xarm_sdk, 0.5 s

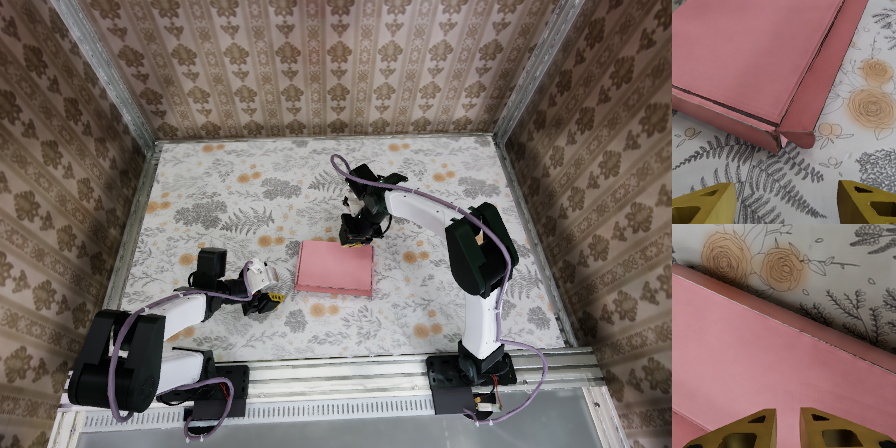R 317 -39 72, -4 38 -92, 15 -91 -38, 8. L 206 143 51, 24 -81 -54, -96 -29 1, 40. Camera -146 25 935, 52 -3 -86, -5 -100 1
right.set_servo_cartesian([316.7, -38.9, 71.9, -157.4, -1.0, 9.0])
right.set_gripper_position(72)
left.set_servo_cartesian([205.7, 143.4, 50.6, 178.4, -57.3, -71.7])
left.set_gripper_position(367)

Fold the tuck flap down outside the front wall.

right.set_servo_cartesian([277.2, -31.2, 72.4, -158.0, -0.6, 37.0])
right.set_gripper_position(111)
left.set_servo_cartesian([205.8, 143.5, 50.4, 178.5, -57.3, -71.8])
left.set_gripper_position(370)
